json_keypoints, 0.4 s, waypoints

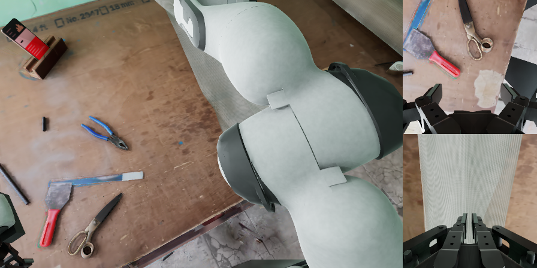R 769 -322 219, 20 -4 -98, -27 96 -10, 8. L 316 311 197, -1 0 -100, -93 -35 1, 85. Camera 167 -65 812, 43 -15 -89, -30 -95 1
{"right": {"points": [744.4, -316.7, 336.4, 772.5, -335.6, 220.4, 764.8, -308.6, 217.6]}, "left": {"points": [316.7, 310.9, 317.2, 267.1, 292.3, 197.5, 364.9, 329.4, 196.9]}}

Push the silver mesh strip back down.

{"right": {"points": [715.6, -241.1, 301.5, 747.1, -283.9, 193.0, 740.6, -257.9, 184.5]}, "left": {"points": [316.9, 311.0, 317.1, 267.2, 292.4, 197.5, 365.0, 329.4, 196.8]}}
